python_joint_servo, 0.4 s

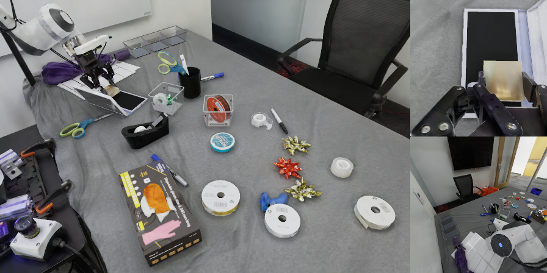R joints 61 39 -19 -115 -29 136 -47, 466 278 48, 22 -52 -82, -91 -41 1, 50. Camera 265 -721 615, 40 62 -67, 81 -58 -6
arm.servo_j([1.057, 0.684, -0.335, -2.015, -0.513, 2.370, -0.824])
arm.gripper.move(0.050)

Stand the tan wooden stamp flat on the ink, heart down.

arm.servo_j([1.085, 0.786, -0.362, -1.935, -0.557, 2.334, -0.781])
arm.gripper.move(0.010)
